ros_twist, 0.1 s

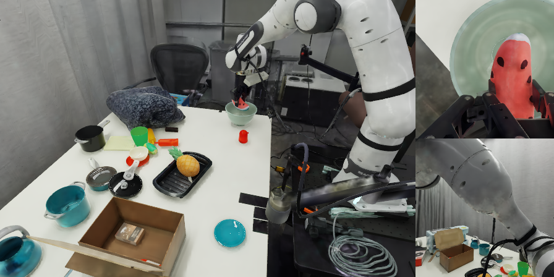R 467 -445 108, 1 -3 -100, 58 81 -2, 43. Camera 352 686 686, 20 -79 -58, -97 -25 0

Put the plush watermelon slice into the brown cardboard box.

twist: {linear: {x: -0.002, y: 0.000, z: 0.025}, angular: {x: 0.00, y: 0.00, z: 0.00}}
gripper: {position: 0.003}
